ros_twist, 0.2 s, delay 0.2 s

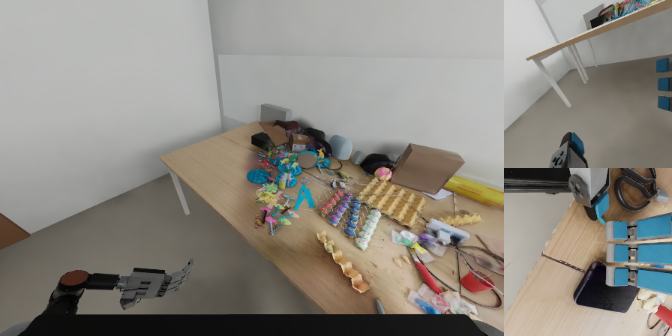R 141 -479 8, 1 -16 -99, -64 76 -13, 13, tips -98 -74 129, -87 -93 123, -63 -110 120, -37 -126 116. L 457 433 -93, 88 28 -37, 28 -96 -5, 144, tips -104 36 147, -157 205 127, -127 221 126, -94 234 127. Base. Camera 123 1 729, 81 0 -58, 0 -100 0

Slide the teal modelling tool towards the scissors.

right_twist: {linear: {x: -0.011, y: 0.008, z: 0.000}, angular: {x: 0.00, y: 0.00, z: 0.00}}
right_gripper: {position: 0.014}
right_thumb: {thumb_x: 0.000, thumb_y: 0.000, thumb_z: 0.000}
right_index: {index_x: 0.000, index_y: 0.000, index_z: 0.000}
right_middle: {middle_x: 0.000, middle_y: 0.000, middle_z: 0.000}
right_ring: {ring_x: 0.000, ring_y: 0.000, ring_z: 0.000}
left_twist: {linear: {x: 0.000, y: 0.000, z: 0.000}, angular: {x: 0.00, y: 0.00, z: 0.00}}
left_gripper: {position: 0.144}
left_thumb: {thumb_x: 0.000, thumb_y: 0.000, thumb_z: 0.000}
left_index: {index_x: 0.000, index_y: 0.000, index_z: 0.000}
left_middle: {middle_x: 0.000, middle_y: 0.000, middle_z: 0.000}
left_ring: {ring_x: 0.000, ring_y: 0.000, ring_z: 0.000}
cmd_vel: {linear: {x: 0.000, y: 0.000}, angular: {z: 0.00}}
